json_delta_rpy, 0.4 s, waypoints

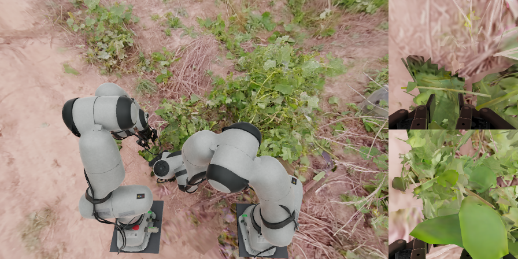R 252 151 85, 30 -3 -95, 62 -76 21, 46. L 415 291 79, -23 -22 -95, 69 -73 1, 37. Camera -151 31 1277, 50 0 -87, 3 -100 2

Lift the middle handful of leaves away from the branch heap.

{"right": {"position": {"x": -0.9, "y": -0.4, "z": -3.8}, "rotation": {"roll": -0.2, "pitch": 0.1, "yaw": 0.0}}, "left": {"position": {"x": -5.1, "y": 2.9, "z": -2.0}, "rotation": {"roll": 0.5, "pitch": 0.1, "yaw": -0.5}, "grip": 0.42}}
